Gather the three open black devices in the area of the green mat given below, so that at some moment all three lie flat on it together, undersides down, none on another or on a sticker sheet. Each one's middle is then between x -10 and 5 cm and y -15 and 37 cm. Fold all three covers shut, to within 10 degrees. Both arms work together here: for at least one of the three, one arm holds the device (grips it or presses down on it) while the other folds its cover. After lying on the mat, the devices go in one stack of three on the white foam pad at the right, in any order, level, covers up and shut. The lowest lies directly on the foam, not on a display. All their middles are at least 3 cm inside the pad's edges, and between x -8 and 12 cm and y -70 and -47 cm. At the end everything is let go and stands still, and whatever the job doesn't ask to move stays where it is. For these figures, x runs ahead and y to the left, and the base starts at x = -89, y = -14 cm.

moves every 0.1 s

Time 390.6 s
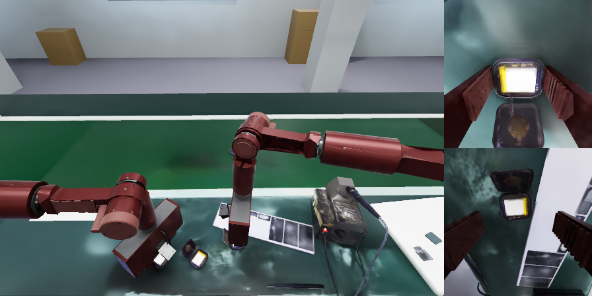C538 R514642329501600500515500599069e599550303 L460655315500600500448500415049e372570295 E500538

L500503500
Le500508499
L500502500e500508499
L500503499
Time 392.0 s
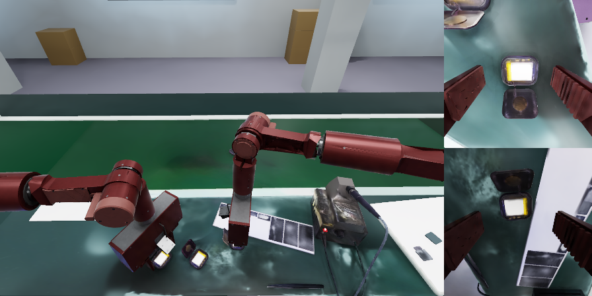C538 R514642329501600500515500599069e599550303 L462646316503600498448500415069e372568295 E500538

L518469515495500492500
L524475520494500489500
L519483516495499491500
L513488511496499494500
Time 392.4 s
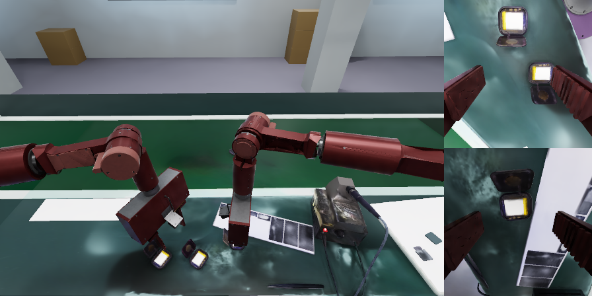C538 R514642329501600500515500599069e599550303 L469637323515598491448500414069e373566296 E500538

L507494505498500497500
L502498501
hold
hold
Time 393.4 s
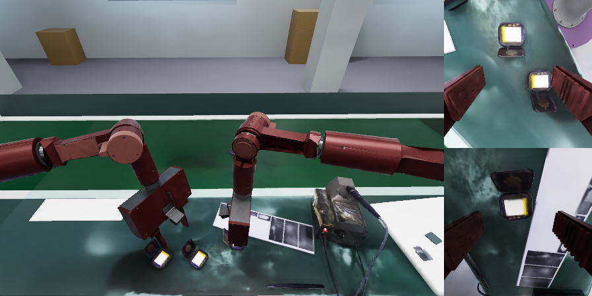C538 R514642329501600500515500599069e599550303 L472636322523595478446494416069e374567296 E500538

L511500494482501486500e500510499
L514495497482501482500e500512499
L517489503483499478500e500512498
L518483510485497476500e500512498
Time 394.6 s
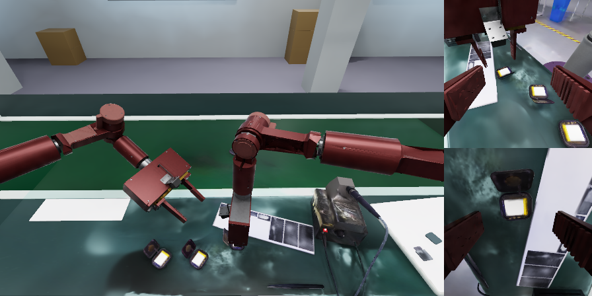C538 R514642329501600500514500599069e598551303 L484622333575547454448500415069e374576295 E500538

hold
hold
R500501499e500501500
Re500501500
Re500501500
Re500501500
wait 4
R499513500499498500500e498508501
R496535500500494500500e494520501
R496539499500494500500e494522501
R498521498500497500500e497512500
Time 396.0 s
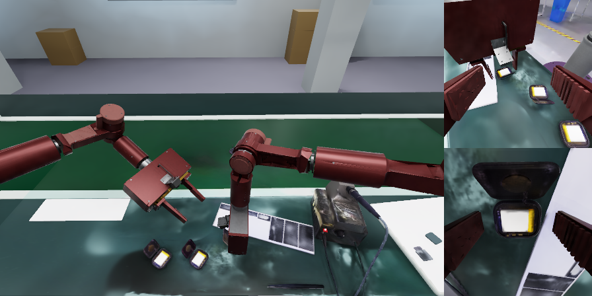C538 R513653328501600500508500600069e597556303 L484622333575547454448500415069e374576295 E500538

R500505499
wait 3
R500501500
R500502500
R500503500
R500503500
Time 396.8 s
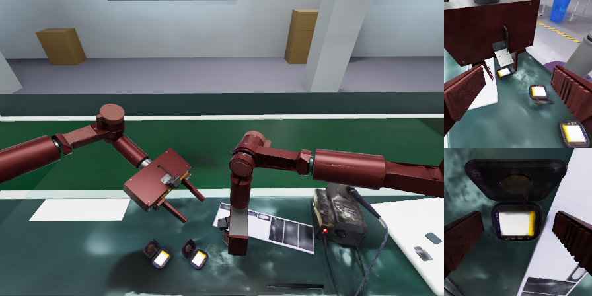C538 R513654328500600500507500600069e597557303 L484622333575547454448500415069e374576295 E500538

R500502500
R500502500
R500503500
R500503500
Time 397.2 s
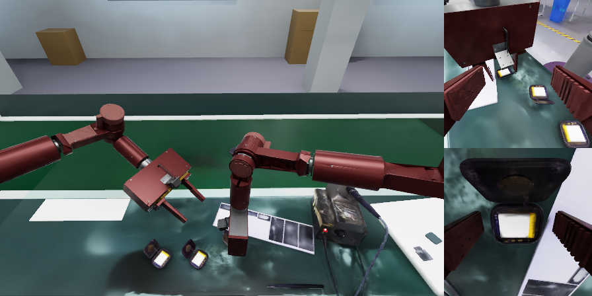C538 R512655329500600500508500600069e597558303 L484622333575547454448500415069e374576295 E500538

R500503500
hold
R500500500
hold
R500499500
R500499499
hold
R500500500500500500460 L500500500500500500460
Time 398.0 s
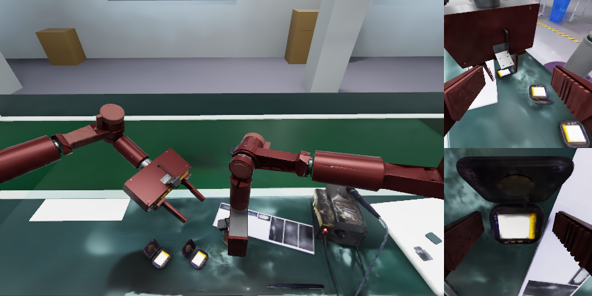C538 R512655329500600500508500600059e597558303 L484622333575547454448500415059e374576295 E500538

R500499500500500500460 L500500500500500500460
R500499500500500500460 L500500500500500500460
R500500500500500500460 L500500500500500500466
R500500500500500500460 L500500500500500500483
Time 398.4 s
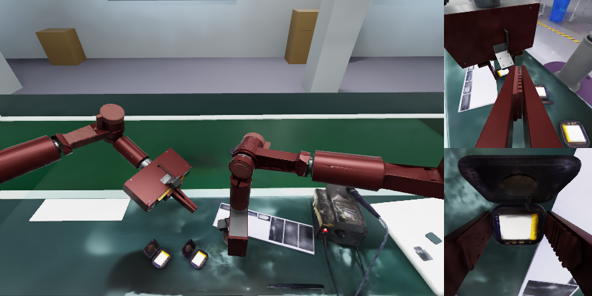C538 R512655328500600500508500600049e597558303 L484622333575547454448500415000e374576295 E500538

hold
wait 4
R500490497500502500490
R499480495500505500490
R499476491500510500490
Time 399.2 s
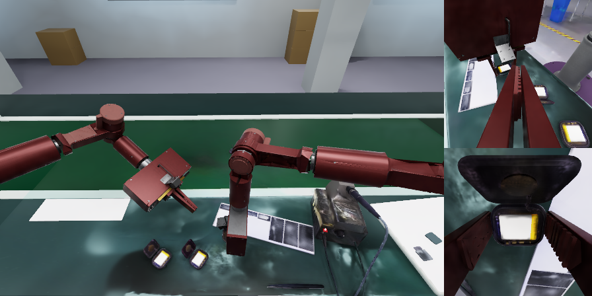C538 R512650327501600500513500599049e597555303 L484622333575547454448500415000e374576295 E500538

R499475487500515500490
R499475485500516500490
R499475484500516500490
R499476484500516500490
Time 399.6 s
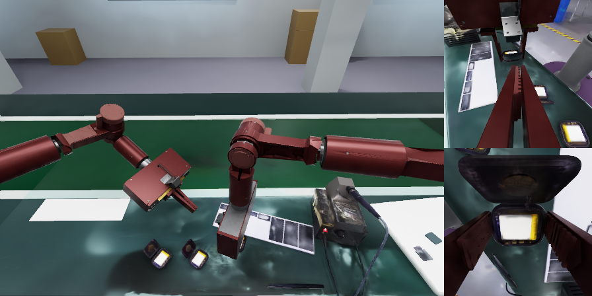C538 R512640320501600500537500593049e599549302 L484622333575547454448500415000e374576295 E500538

R498477485500516500490
R499482489500511500490
R500487493500507500490
R500494497500504500490
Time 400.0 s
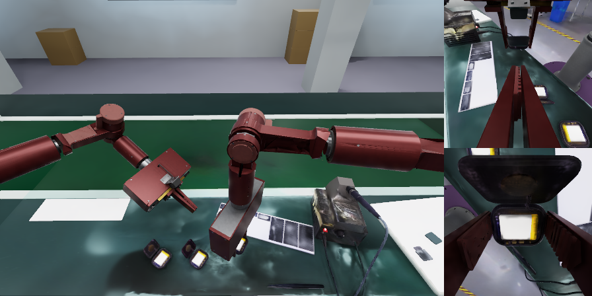C538 R511633316501600500551500586049e599545302 L484622333575547454448500415000e374576295 E500538

hold
hold
hold
R500522501e499511502
R500561502e496533504
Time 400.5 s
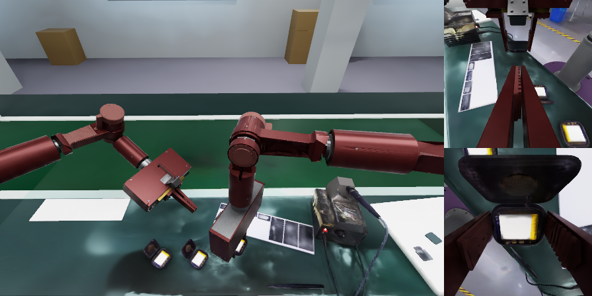C538 R511640317500600500552500585049e599547302 L484622333575547454448500415000e374576295 E500538

R502570500e495538503
R501537497e497520501
R500508499
hold
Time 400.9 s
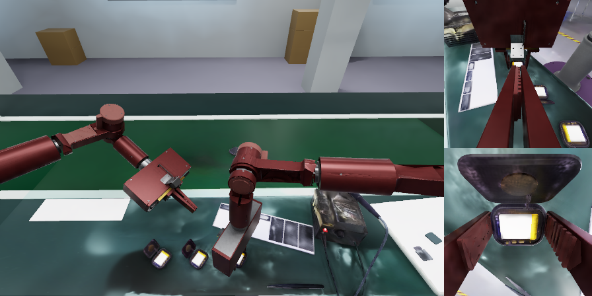C538 R512654316501600500552500585049e598555303 L484622333575547454448500415000e374576295 E500538

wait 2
R500502500
R500502500
R500502500
R500503500
R500503499
R500503499
R500502500
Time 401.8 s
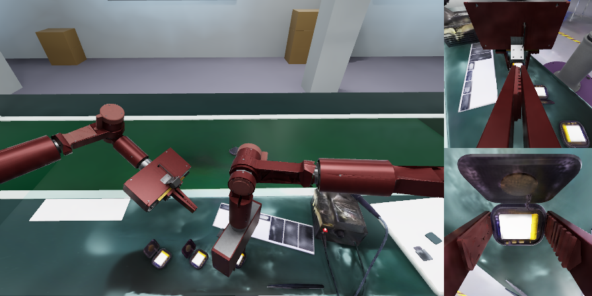C538 R512655316501600500552500585049e598556303 L484622333575547454448500415000e374576295 E500538

R500502500
R500503500
R500503500
R499503500
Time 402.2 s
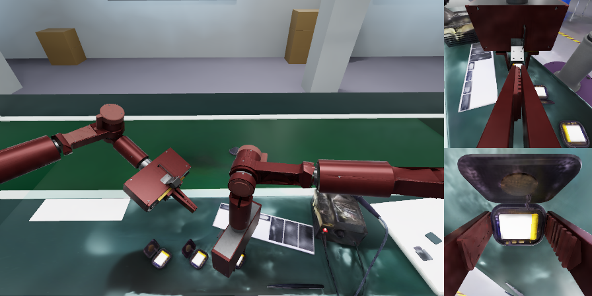C538 R512655316501600500552500585049e598556303 L484622333575547454448500415000e374576295 E500538

R500502500
hold
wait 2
R501499500
R501498500
